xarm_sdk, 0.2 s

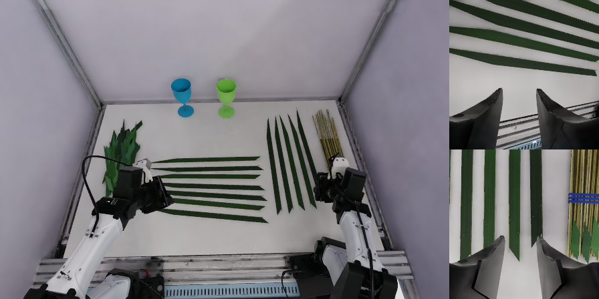R 235 -371 84, 76 -3 -65, -7 -100 -4, 36. L 241 177 139, 50 -38 -78, -1 -90 43, 37. Camera -132 26 985, 54 -7 -84, -14 -99 -1
right.set_servo_cartesian([234.6, -371.4, 83.7, -176.8, -49.1, -6.3])
right.set_gripper_position(343)
left.set_servo_cartesian([241.0, 176.8, 138.8, 151.5, -26.9, 13.0])
left.set_gripper_position(347)

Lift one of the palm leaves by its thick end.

right.set_servo_cartesian([251.9, -394.0, 67.9, -184.5, -51.1, 0.1])
right.set_gripper_position(336)
left.set_servo_cartesian([263.0, 147.4, 149.7, 145.8, -24.9, 11.7])
left.set_gripper_position(337)
